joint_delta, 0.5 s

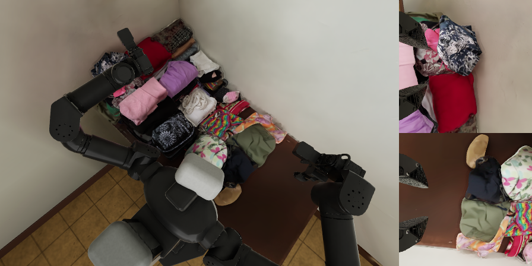R joints -158 -60 125 -108 -38 33 86, 436 -266 449, 18 20 -96, 97 14 21, 49. L joints -38 141 -18 -117 179 5 85, 291 609 527, 15 73 -66, 98 -20 0, 60. Camera 4 -98 1250, 30 28 -91, 68 -73 0

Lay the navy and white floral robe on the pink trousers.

done
